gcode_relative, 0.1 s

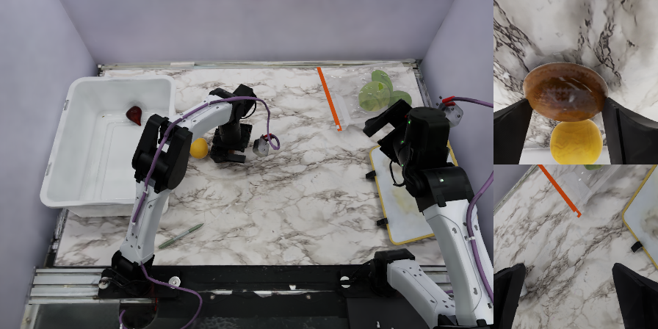R 277 -291 276, 87 -14 -48, -41 -76 -51, 90. L 395 107 24, 3 -3 -100, -98 19 -4, 70. Camera -195 16 970, 50 2 -87, 0 -100 -2

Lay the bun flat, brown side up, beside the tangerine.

T1 G91 G1 X0.0 Y0.0 Z0.0 A0.0 B0.0 C0.0 S91.4
T2 G91 G1 X0.0 Y0.0 Z0.0 A0.0 B0.0 C0.0 S62.8
